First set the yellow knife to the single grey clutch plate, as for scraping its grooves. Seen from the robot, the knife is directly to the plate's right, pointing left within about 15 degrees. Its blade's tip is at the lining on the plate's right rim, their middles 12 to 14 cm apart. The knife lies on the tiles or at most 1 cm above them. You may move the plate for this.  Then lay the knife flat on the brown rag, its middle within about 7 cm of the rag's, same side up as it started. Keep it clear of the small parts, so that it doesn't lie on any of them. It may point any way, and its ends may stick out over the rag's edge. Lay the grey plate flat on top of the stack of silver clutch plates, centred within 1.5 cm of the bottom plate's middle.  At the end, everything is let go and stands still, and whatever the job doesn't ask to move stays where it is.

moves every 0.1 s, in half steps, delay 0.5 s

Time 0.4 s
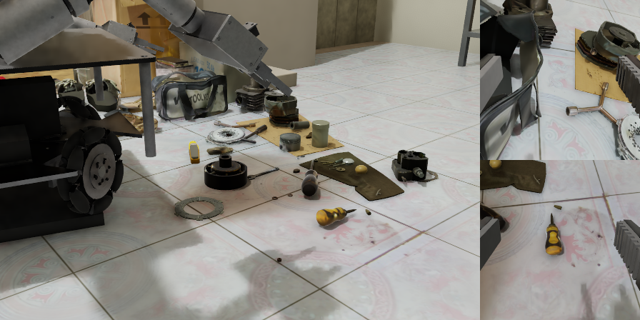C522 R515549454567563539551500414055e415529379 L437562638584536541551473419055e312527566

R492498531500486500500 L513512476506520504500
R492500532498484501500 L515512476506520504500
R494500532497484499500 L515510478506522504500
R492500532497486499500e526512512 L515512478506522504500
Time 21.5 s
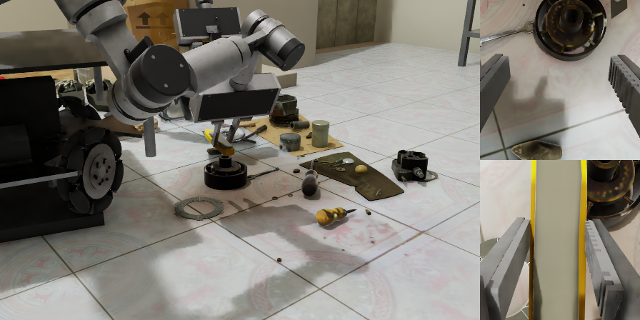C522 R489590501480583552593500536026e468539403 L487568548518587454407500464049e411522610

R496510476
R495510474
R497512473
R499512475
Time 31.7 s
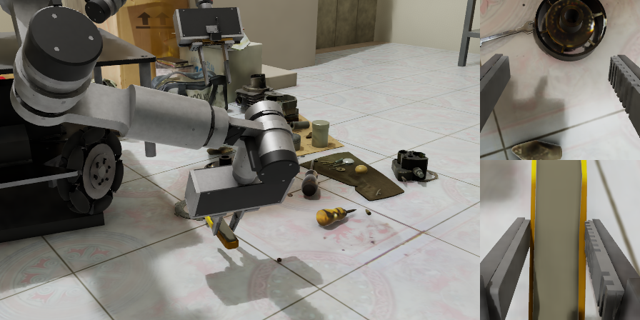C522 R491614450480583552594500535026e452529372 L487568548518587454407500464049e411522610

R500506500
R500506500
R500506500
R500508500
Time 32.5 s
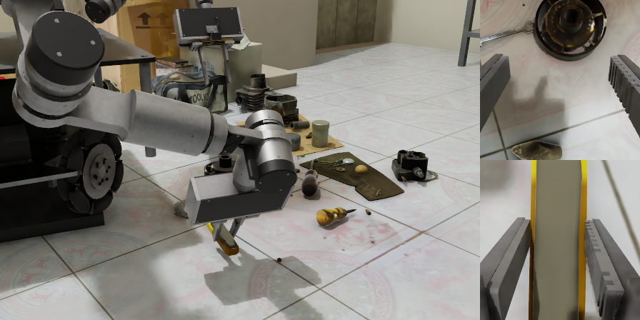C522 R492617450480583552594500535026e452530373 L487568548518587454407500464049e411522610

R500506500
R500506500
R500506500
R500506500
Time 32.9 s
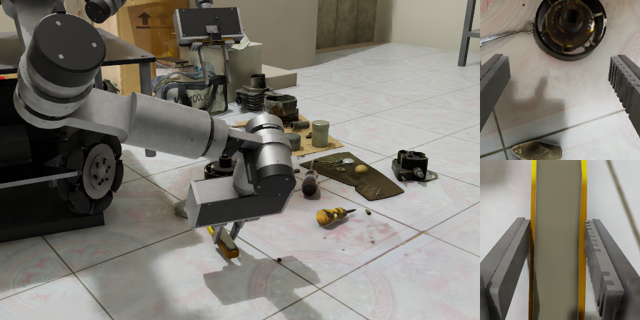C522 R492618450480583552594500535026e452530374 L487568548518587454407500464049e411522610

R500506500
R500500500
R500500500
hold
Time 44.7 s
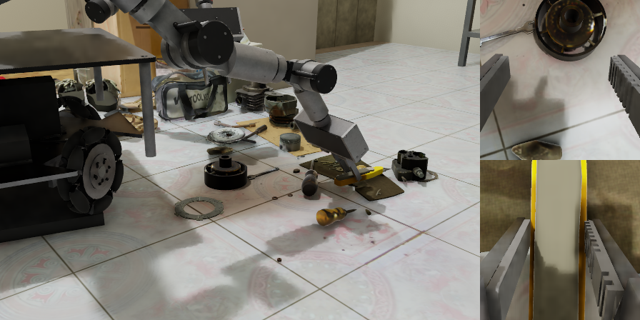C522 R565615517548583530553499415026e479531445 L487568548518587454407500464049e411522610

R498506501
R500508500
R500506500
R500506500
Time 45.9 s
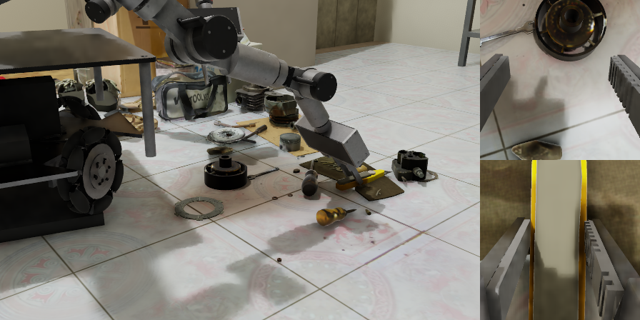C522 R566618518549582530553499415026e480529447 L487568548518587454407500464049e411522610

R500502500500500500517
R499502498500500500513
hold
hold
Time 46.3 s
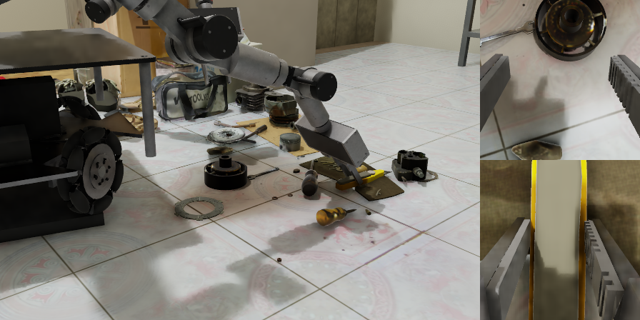C522 R566618518549582530553500415026e480529447 L487568548518587454407500464049e411522610

hold
hold
R497488499
R493476498500498500500
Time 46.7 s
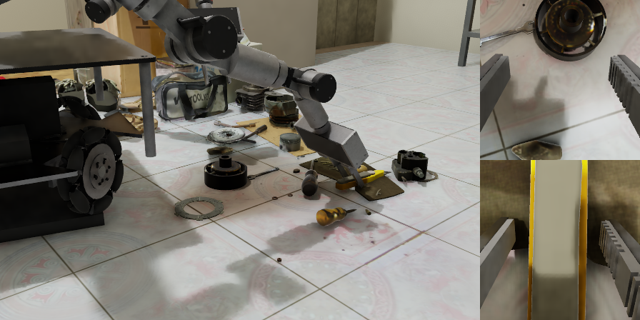C522 R566619518548582530553500415042e480530447 L487568548518587454407500464049e411522610

R490474497
R492476494500498500500
R492476494
R492476494498498501500
R490474495
R490474497500498500500
R490476495500496500500
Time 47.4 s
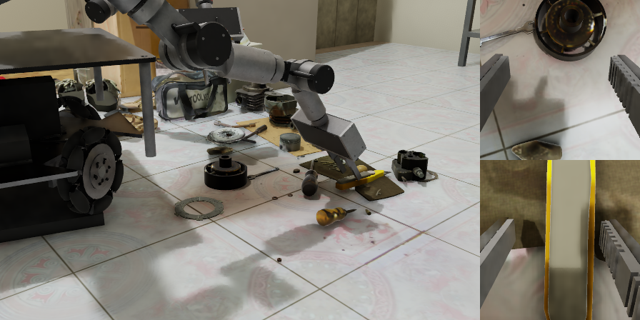C522 R564614519548582531555500416042e478531445 L487568548518587454407500464049e411522610

R487478492
R485478493500498500500
R483478493
R485478493500496500500
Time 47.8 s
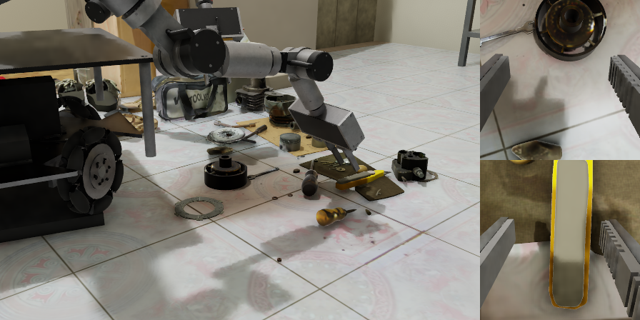C522 R562608518547582531556499417042e476533442 L487568548518587454407500464049e411522610

R485480495
R487478494500498500500
R485478495500496500500
R483482493
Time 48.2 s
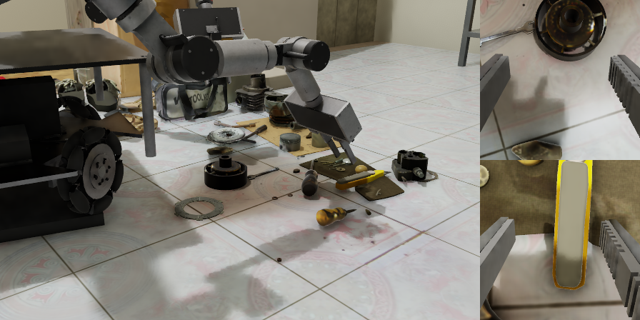C522 R559603517547582532558499418042e474535439 L487568548518587454407500464049e411522610

R478484491498496501500
R478486491
R480486490500496500500
R478486491500494500500
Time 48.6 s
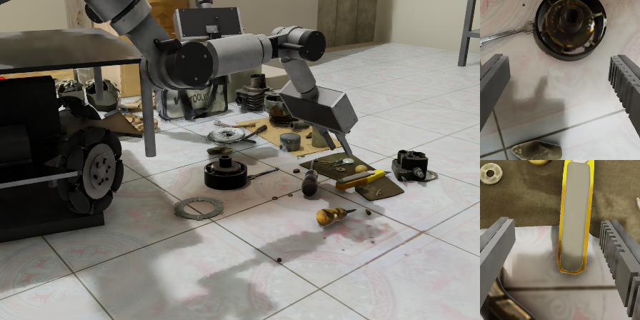C522 R556598516546582533560499420042e472537437 L487568548518587454407500464049e411522610

R478486491
R478484491500496500500
R478486491500494500500
R478486491
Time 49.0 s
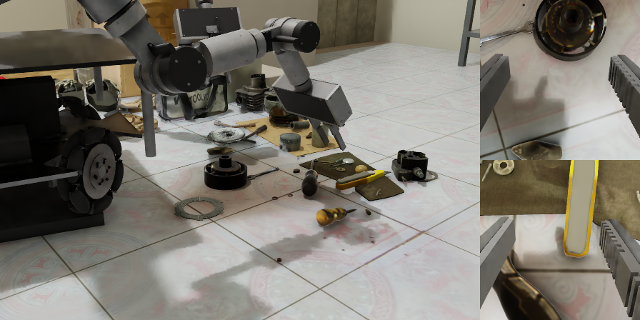C522 R552595514545582534562499422042e470538434 L487568548518587454407500464049e411522610

R478486493499496503500
R478486491
R478484491500496500500
R478486491
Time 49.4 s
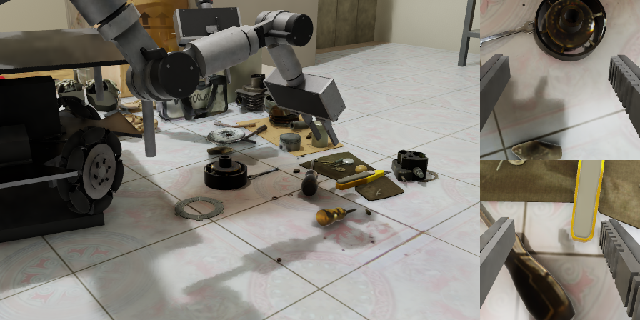C522 R547591512544582536565499424042e468540431 L487568548518587454407500464049e411522610

R478486491500496500500
R478486493500494500500
R478486491
R487492494
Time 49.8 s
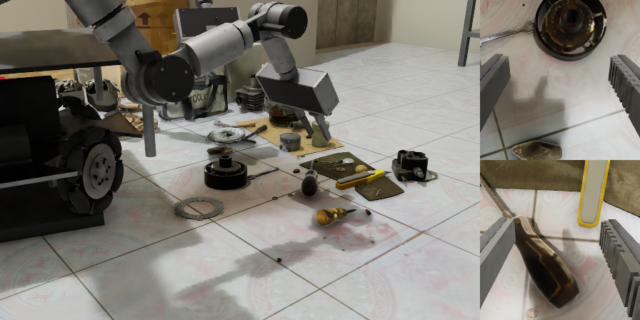C522 R542588511542583537567499426042e466540429 L487568548518587454407500464049e411522610

R485494495498498501500
R480488492498496501500
R478486491500494500500
R476488492
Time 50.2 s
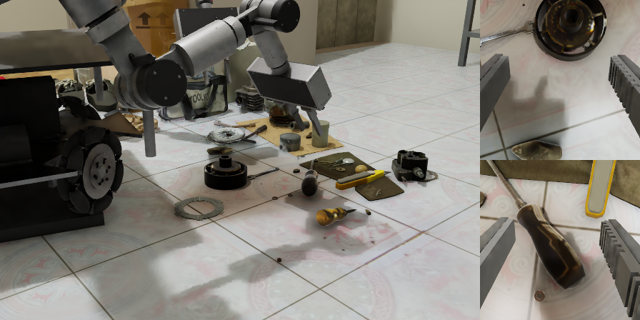C522 R538585509541583538569499428042e464541426 L487568548518587454407500464049e411522610

R476490492500496500500
R476488492
R477488489498496501500
R480490492
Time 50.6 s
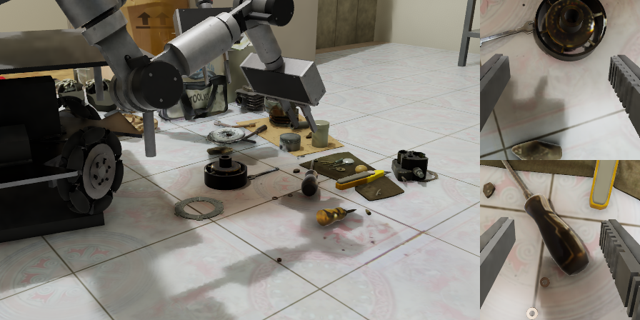C522 R534582508540583539571499430042e463542424 L487568548518587454407500464049e411522610

R478498493500492500500
R476506492500486500500
R474508488498486501500
R475506490498486501500
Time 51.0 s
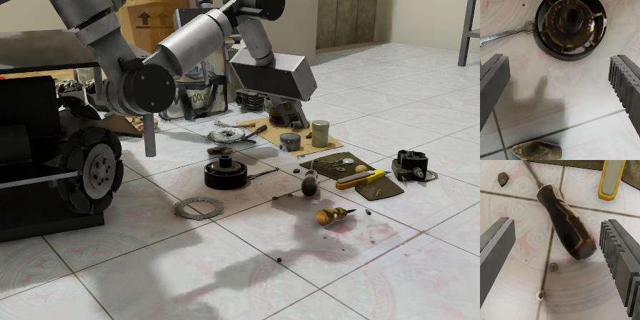C522 R529580506539583540573499432042e461543422 L487568548518587454407500464049e411522610

R476508492498486501500
R478512491500488500500
R478516491500488500500
R478518491498486501500
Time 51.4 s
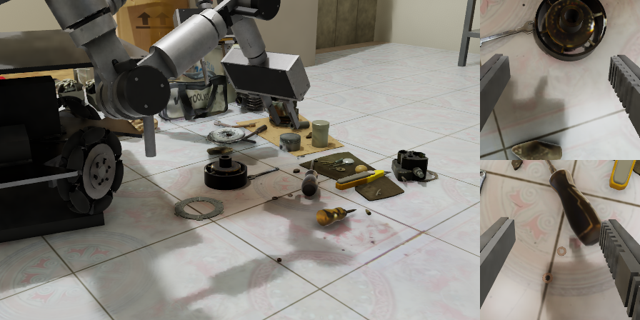C522 R524580504535584542578498437042e459543418 L487568548518587454407500464049e411522610

R478518493498486501500
R480516492498486501500
R480516492498486501500
R480518492500488500500
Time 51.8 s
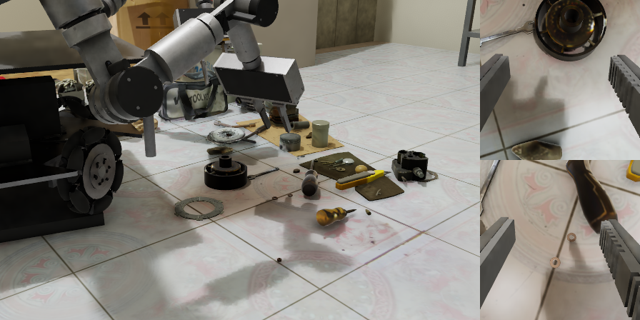C522 R519582502531584544584498445042e458543413 L487568548518587454407500464049e411522610

R478520491500488500500
R478518491498486501500
R480518492498486501500
R480518492498488501500
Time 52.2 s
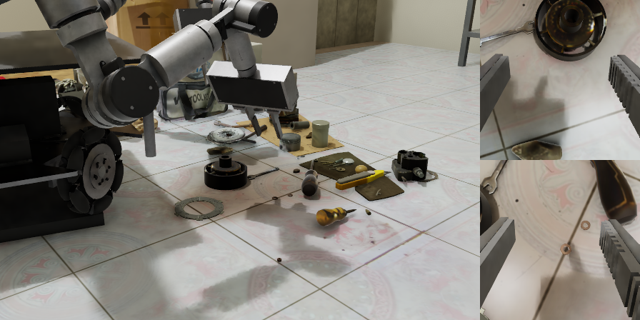C522 R514585501526585547589498455042e457543409 L487568548518587454407500464049e411522610

R478518491498488501500
R478518493498486501500
R480518492501486502500
R480516492501488502500
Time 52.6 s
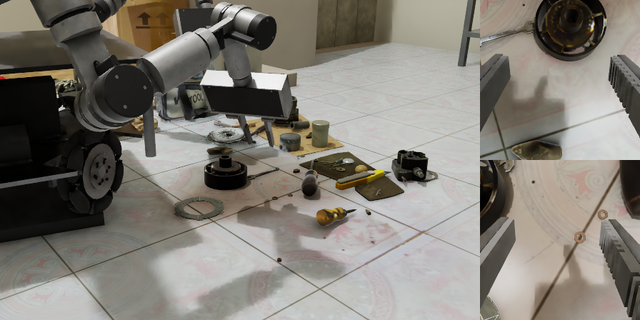C522 R510589499521585548593498464042e456542405 L487568548518587454407500464049e411522610

R478518491498488501500
R478518493498486501500
R478518493498486501500
R480516492498486501500
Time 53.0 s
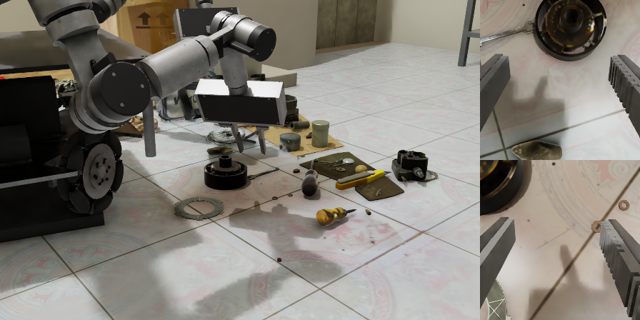C522 R505593498515586549596498474042e456542402 L487568548518587454407500464049e411522610

R480516492500486500500
R488510496500494500500
R488510496498494501500 L495500498500500500491
R485512495500490500500 L489500493497500499491
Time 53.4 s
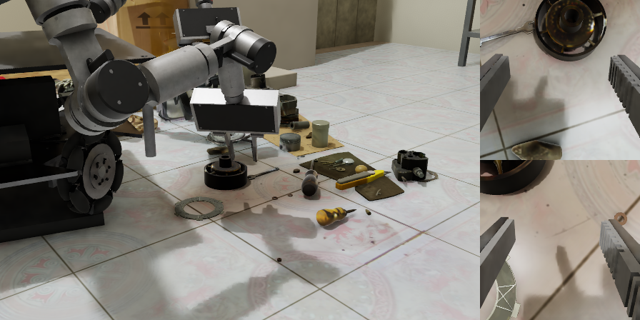C522 R501596496510586550599499483042e456541399 L487568548518587454407500464049e411522610

R485512493500490500500 L487502492496500499495
R485512495498492501500 L489502493
R488510496498492501500 L492502494497498499500
R490510495500492500500 L492502494
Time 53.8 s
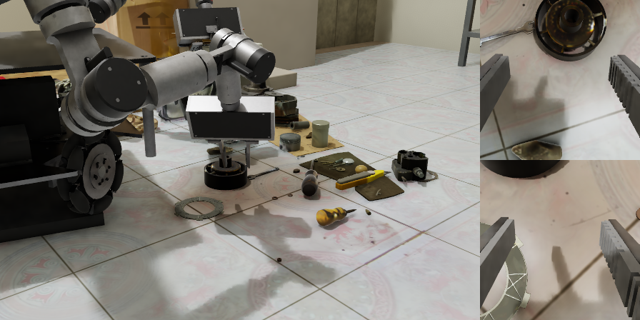C522 R497599495505587550600499491042e456541397 L487567548518587453407500464047e411522610

R490508495500494500500 L490502495
R490508497500494500500 L492500494497500499500
R493506498 L495502498
R493504498500498500500 L495502498
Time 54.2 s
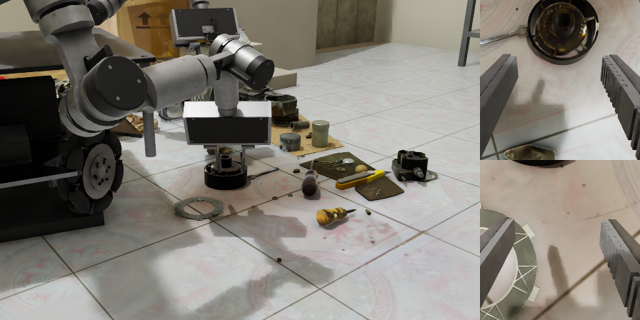C522 R494602494502587549600499498042e456540395 L484567547518586452407499464042e409524611

R492506496500496500500 L492500496
R492506496498496501500 L492500494497500499500
R495504498498496501500 L494502496
R496504499 L494502496
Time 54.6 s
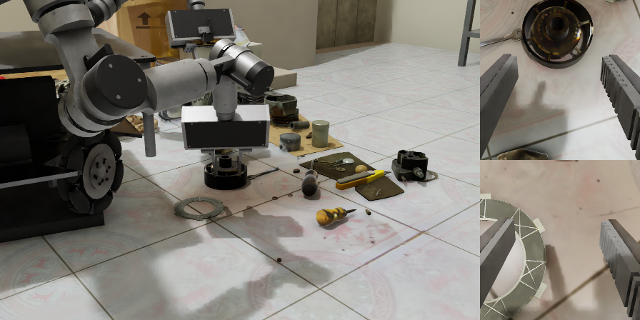C522 R492603493500587549600499503042e456540395 L482568546519585451407499463041e407526611

R495504498500496500500 L494500496497500499500
R495504498 L492502496
R495506498500496500500 L493502498
R495506498 L494500496
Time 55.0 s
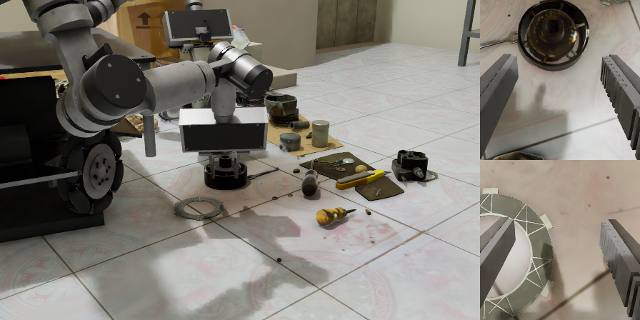C522 R491605492498587549600499505042e455540394 L481568545519584450407500463041e405527611

R495504498500496500500 L494502496498500501500
R495504498 L494502496
R495504498500496500500 L495500498497500499500
R493504498 L493500498
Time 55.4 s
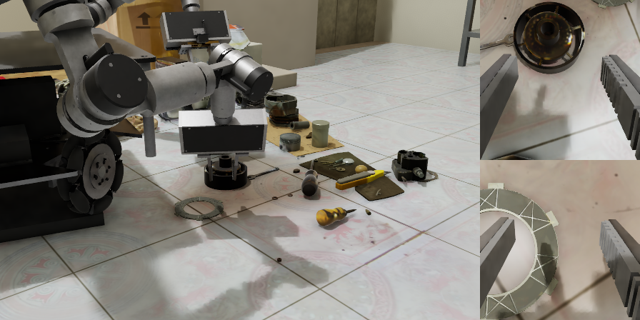C522 R490606492497587549600499508042e456540394 L480568544520583448407500464041e404528611

R496502499 L495502498
hold
hold
hold
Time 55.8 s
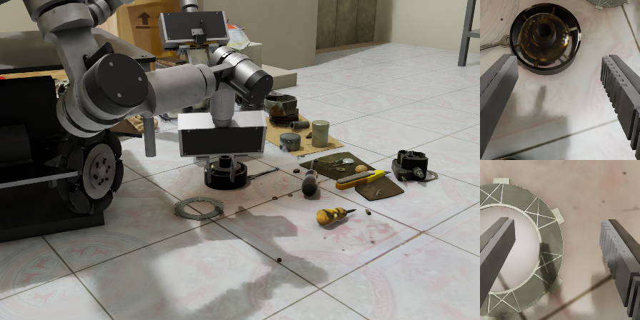C522 R489606492495587549599499511042e456540394 L479568543520583448407499464041e403528611

hold
R500504500
R500506500
R500508500
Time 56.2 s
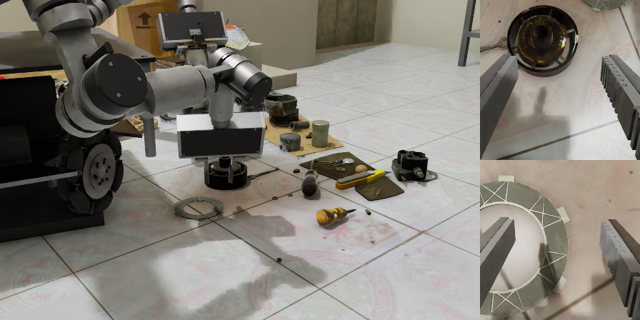C522 R488607491495587549599499512042e455540393 L478568543520582447407500464041e402529611

R500508500
R500508500
R500506500
R498506501
R498508501
R500508500
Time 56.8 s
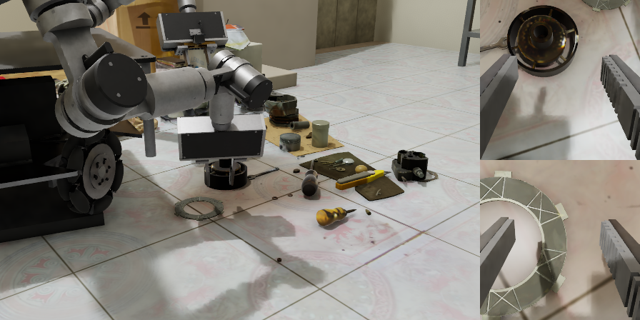C522 R488608491495587548599499512042e455540393 L478568543520582447407500464041e402529611

R500506500
R500506500
R500508500
R498508501
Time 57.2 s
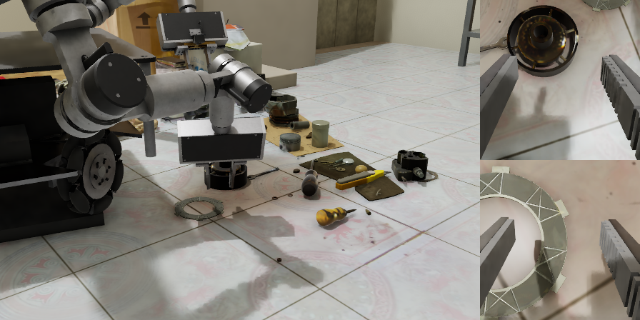C522 R488610491495587548599499512042e455540393 L478568543520582447407500464041e402529611

R498506501
R498506501
R499508498
R499508498
